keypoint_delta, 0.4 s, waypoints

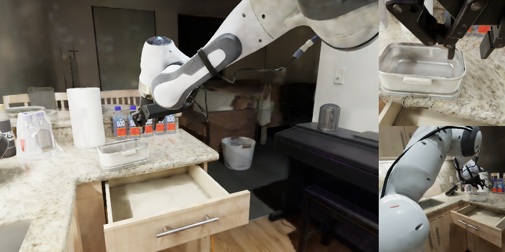R -158 206 815, -23 84 50, 84 -9 53, 40. Camera 358, 0 24 97, 100 1 0

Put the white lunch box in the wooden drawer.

R474501557484497487495511486
